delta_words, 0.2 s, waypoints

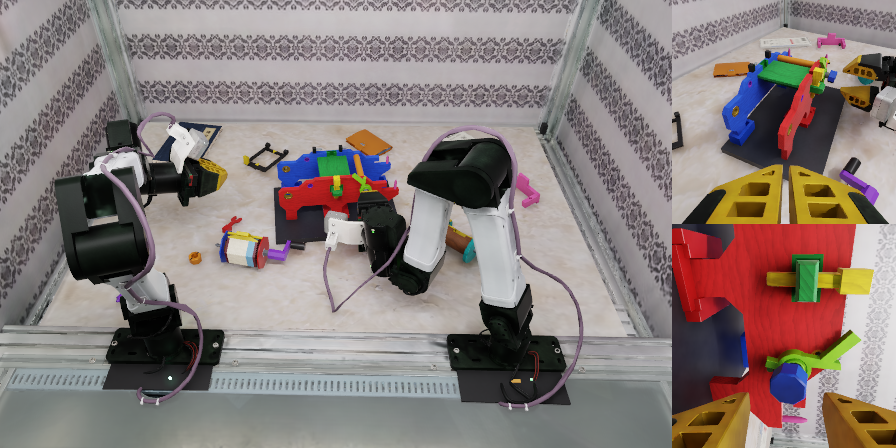R 66 731 829, -14 11 98, 0 -99 11, 37. L -221 632 806, 83 29 47, 49 0 -87, 0. Camera 820, 0 69 73, 100 0 0

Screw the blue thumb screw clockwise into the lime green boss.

R right 4 near 2 cw 2 tipright 4 close 1 L right 0
